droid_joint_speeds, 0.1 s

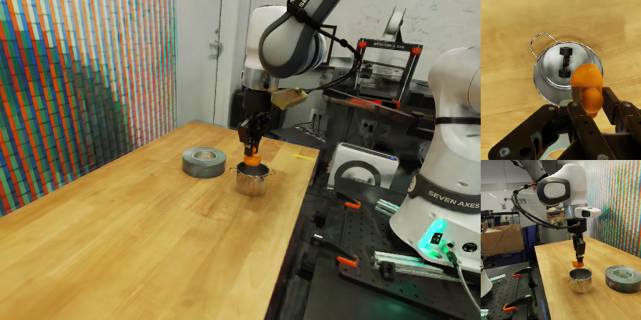R joints 33 4 -35 -149 6 152 1, 441 -23 132, 0 0 -100, 13 99 0, 23. Camera 200 637 435, 34 -83 -43, -90 -42 10

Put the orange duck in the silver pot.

[0.00, -0.01, 0.01, 0.00, -0.01, -0.01, 0.02, 1.00]
